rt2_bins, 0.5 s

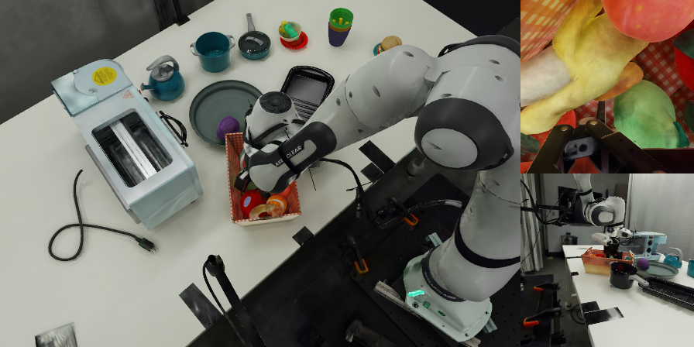R 512 176 39, 7 18 -98, -24 96 16, 75. Camera 113 469 1059, 35 -29 -89, -65 -76 -1

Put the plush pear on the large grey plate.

0 128 128 128 128 128 128 152
